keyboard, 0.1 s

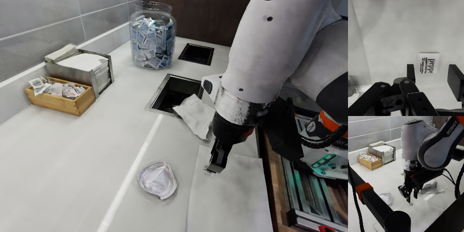R 134 349 232, 1 100 2, -38 2 -92, 40. Camera 396, 6 67 74, 100 -10 0

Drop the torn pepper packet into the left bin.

> f4 x1
